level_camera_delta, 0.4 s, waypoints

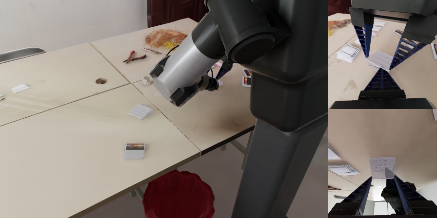R 217 685 1105, -40 90 -20, 45 0 -89, 67. L 215 716 1089, 48 50 72, 83 1 -56, 0. Camera 727, 0 62 78, 100 -1 0

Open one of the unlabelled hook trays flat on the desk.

R509489505500500500497 L501502499500500500500
